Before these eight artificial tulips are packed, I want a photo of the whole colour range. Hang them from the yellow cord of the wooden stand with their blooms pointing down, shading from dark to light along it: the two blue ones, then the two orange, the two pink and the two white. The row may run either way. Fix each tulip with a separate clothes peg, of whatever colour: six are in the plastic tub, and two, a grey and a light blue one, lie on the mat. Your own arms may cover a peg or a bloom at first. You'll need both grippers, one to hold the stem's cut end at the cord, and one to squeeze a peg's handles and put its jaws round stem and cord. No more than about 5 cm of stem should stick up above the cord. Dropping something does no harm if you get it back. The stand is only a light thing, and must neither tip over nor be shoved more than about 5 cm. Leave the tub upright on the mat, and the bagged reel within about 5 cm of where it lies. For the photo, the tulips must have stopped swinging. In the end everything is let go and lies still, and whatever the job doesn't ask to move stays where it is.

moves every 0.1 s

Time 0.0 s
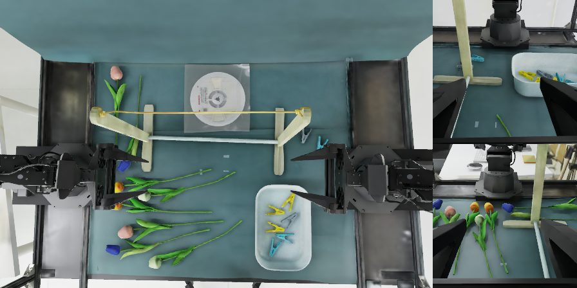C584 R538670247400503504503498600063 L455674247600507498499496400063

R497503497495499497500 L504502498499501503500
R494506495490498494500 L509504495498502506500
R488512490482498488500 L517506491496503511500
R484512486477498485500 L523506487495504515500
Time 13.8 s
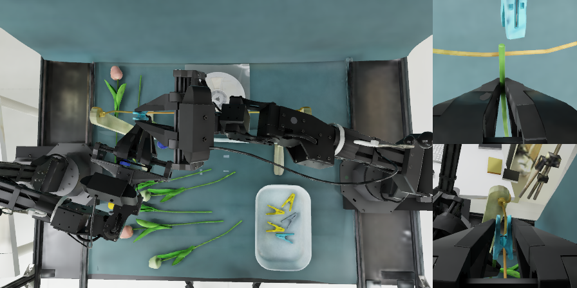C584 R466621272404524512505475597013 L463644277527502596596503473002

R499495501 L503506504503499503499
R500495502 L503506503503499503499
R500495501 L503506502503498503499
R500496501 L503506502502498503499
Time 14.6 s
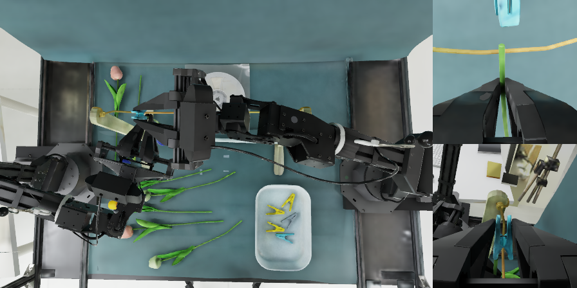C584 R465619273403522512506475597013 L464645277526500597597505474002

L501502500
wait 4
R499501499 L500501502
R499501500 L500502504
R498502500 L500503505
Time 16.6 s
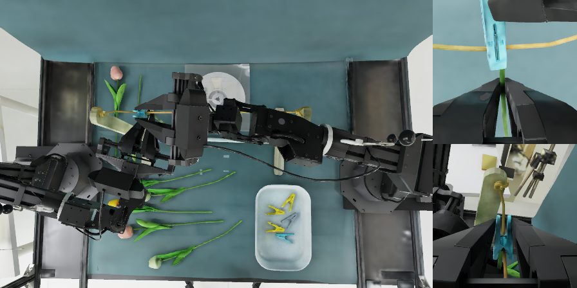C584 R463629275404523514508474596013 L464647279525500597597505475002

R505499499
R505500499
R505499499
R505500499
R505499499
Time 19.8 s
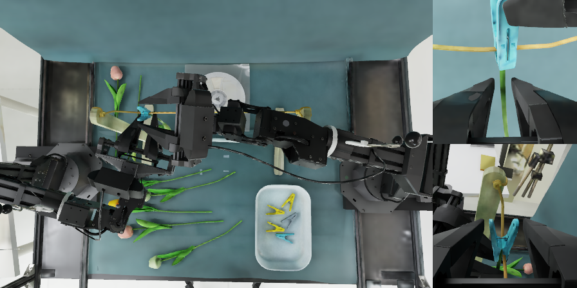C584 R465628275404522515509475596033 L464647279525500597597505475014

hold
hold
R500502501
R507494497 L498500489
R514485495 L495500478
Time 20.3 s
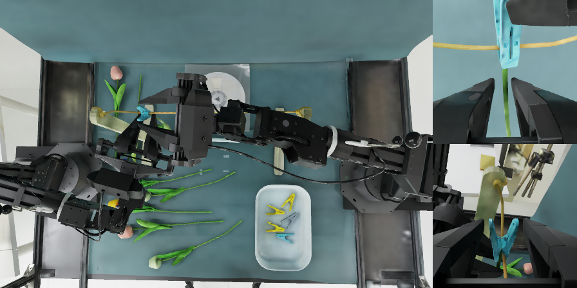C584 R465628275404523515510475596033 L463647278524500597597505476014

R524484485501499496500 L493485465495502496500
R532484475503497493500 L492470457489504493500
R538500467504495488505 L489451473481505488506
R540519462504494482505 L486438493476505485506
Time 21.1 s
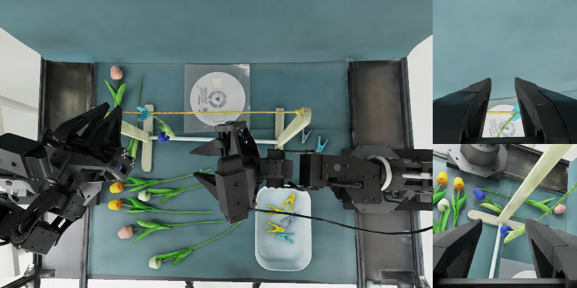C584 R489640252417556506486469594036 L454619279531536588594475477019

R545553463503493477500 L480494556483495497500
R545554465502493477500 L479505557485495499500
R545555467502493477500 L478521555485495501500
R544556468503493477500 L477530553485495501500
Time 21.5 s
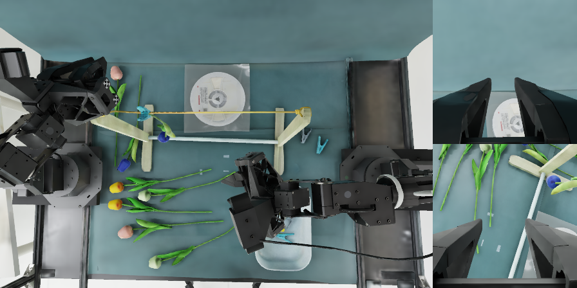C584 R503657239435576501470473592036 L447622299524553581595472490019

R543557471503493478500 L478544546485496502500
R542555472503493479500 L480554542485497504500
R540552475503494480500 L484563533486500505500
R539551477503494481500 L486567528487501506500
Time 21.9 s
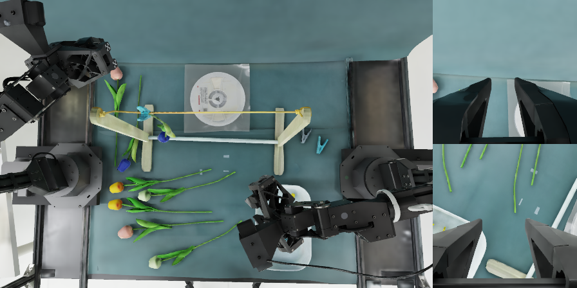C584 R516675228454589498457480588036 L439641314518567572597476499019

R537547480504494482500 L489571519488502506500
R535545482503494483500 L491572514488503507500
R533543484503495484500 L492574509489504507500
R531543485503496484500 L492574507489504507500
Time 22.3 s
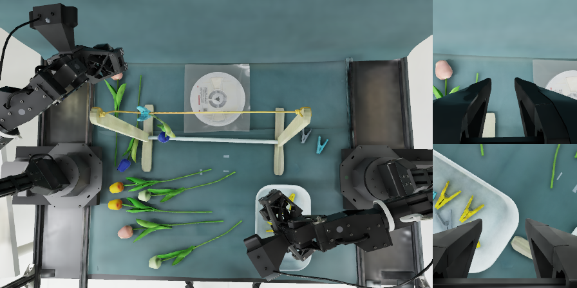C584 R527688221470595498448486584036 L435665318513578561599484498019

R530544485504495484500 L494576504490504507500
R529543486504495485500 L494577502490505507500
R529543487504495485500 L494577500490506507500
R529542488504496485500 L494577499491506507500
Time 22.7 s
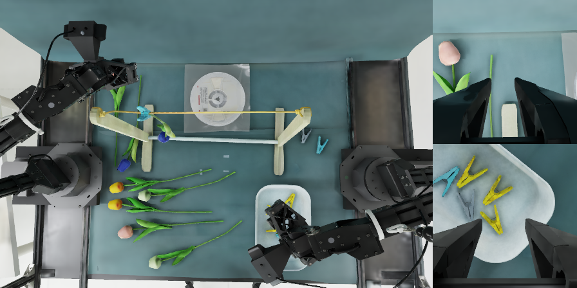C584 R535700215485599499441492581036 L433691319509585551600493494019

R529543490505496485500 L494576496491506507500
R529543491505496486500 L494574494491506506500
R525540493504496488500 L494566493493505505500
R522538495504497490500 L493559493494504504500
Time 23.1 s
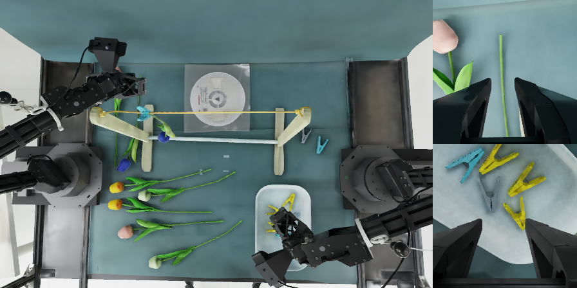C584 R543712211498600502437497577036 L431715317506590543599500487019

R518534498503498492500 L495548493495503502500
R516531500503498493500 L495540494496502501500
R512524502502499495500 L496528495
R509520503502499496500 L497520497
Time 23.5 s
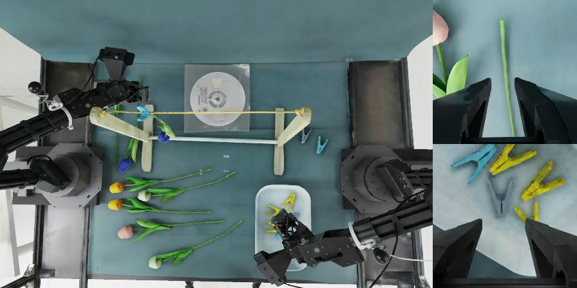C584 R545720210502600503435499576036 L430727316505592539599501484019

R508513503502499496500 L497511498
R508509503502499496500 L497506498
R508507504502500497500 L498504498
R507507504502500497500 L498503498
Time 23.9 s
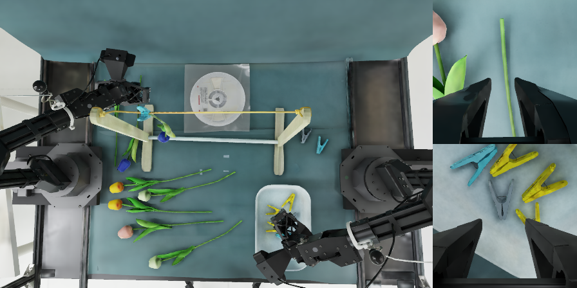C584 R546721210502600503435499576036 L430728316505592539599502484019

R507506504502500497500 L498503498
R507506504502499497500 L498503498
R506505503 L498502499
R503503502 L499502499
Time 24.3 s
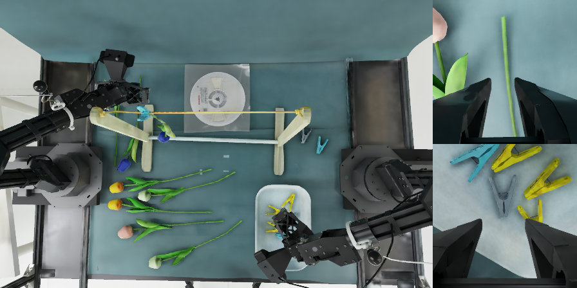C584 R547723210505600504435500576036 L429729316505592539599501484019

R501501501
hold
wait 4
R500510500501499499500
R500520500502498498500
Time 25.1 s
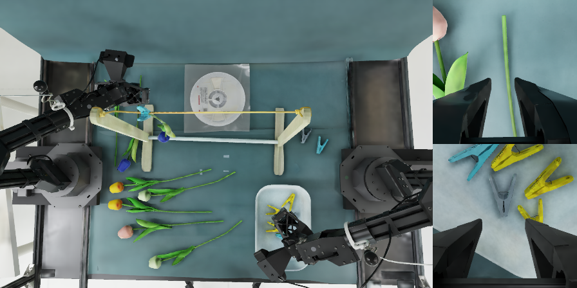C584 R547725211506600506435500576036 L429729315505592539599501485019

R499529500501498498500
R499533500
R499531500
R500527500
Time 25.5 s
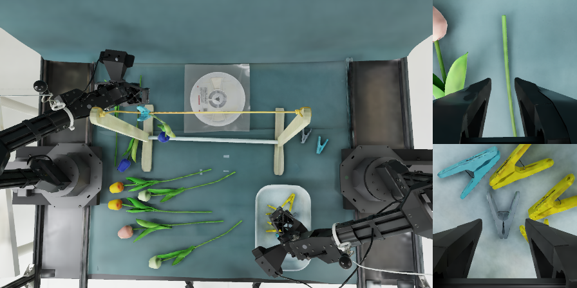C584 R547735211508599507433500574036 L429729315505592539599501485019

R499521500
R499516500
R500512500
R499509500
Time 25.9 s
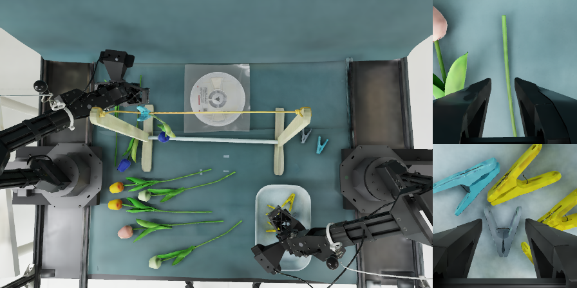C584 R547741211507599507433500574036 L429729315505592539599501485019

R500507499
R500505500
R500502500500500500487
R500501500500500500487
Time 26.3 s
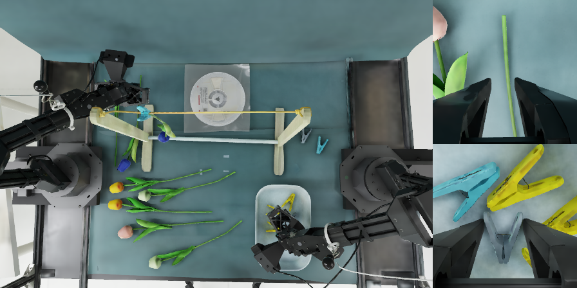C584 R547743211508599507433500574030 L429729315505592539599501485019

R500500499500500500491
hold
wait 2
R500498500500497500500
R500496501500494500500
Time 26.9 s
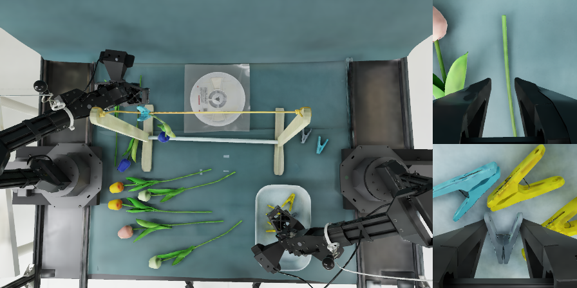C584 R548743211508599507431500573026 L429729315505592539599501485019

R499496500500488500500
R499496501500484501500
R498496500500481501500
R498497500499481501500
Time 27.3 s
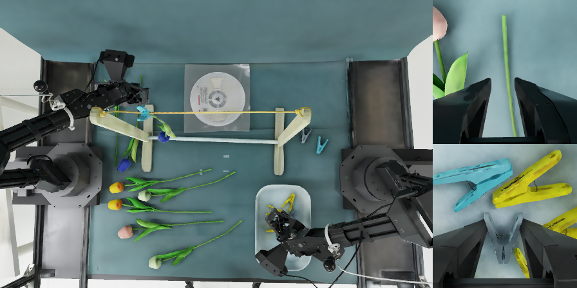C584 R548743211507599509418501557026 L429729315505592539599501485019

R498497500499485501500
R498498500499490502500
R499499500499495502500
R499500500
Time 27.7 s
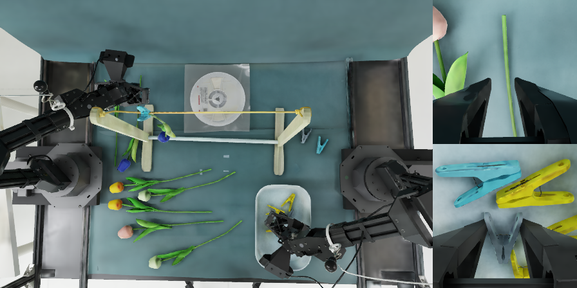C584 R547743211506599509412501548026 L429729315505592539599501485019

hold
hold
hold
hold
R499499500500500500509
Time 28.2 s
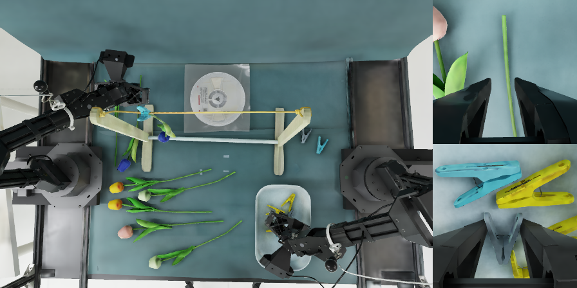C584 R547743211505599509412500547027 L429729315505592539599501485019

R499499499500499500509
R500492499500499500507
R500484499
R499480498
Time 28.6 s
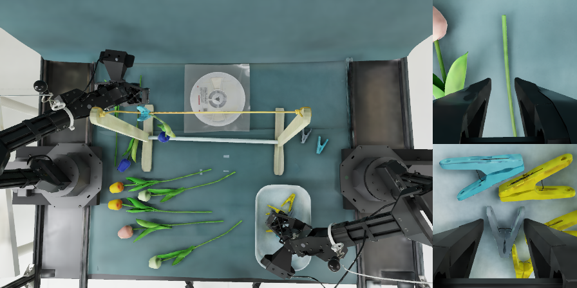C584 R548741212506599510412501547034 L429729315505592539599501485019

R496480496
R494475493498500502500
R493468492497500503500
R493464491497500502500
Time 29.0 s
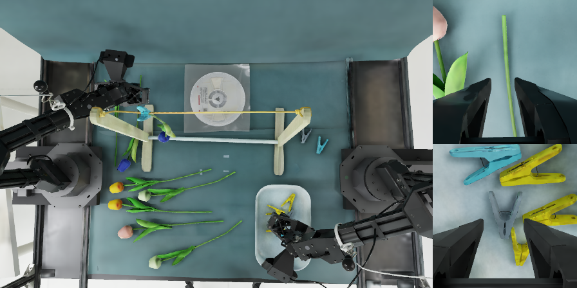C584 R548733211505599509412501547034 L429729315505592539599501485019

R493462490497500502500
R493468491497500502500
R494475492497500502500
R495487494
